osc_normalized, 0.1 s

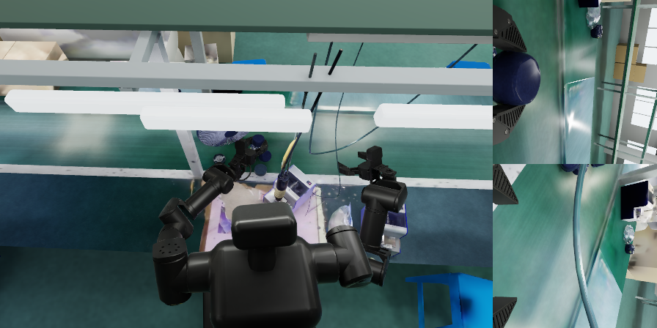R 488 -451 156, 77 29 -57, 37 -93 2, 108. L 665 -73 95, 81 -48 -34, -46 -88 13, 66. Camera -128 41 1204, 51 -3 -86, -8 -100 -1

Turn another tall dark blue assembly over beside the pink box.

[0.000, 0.000, 0.000, 0.000, 0.000, 0.000, -1.00, -0.035, 0.012, 0.050, 0.021, -0.018, -0.042, 0.07]
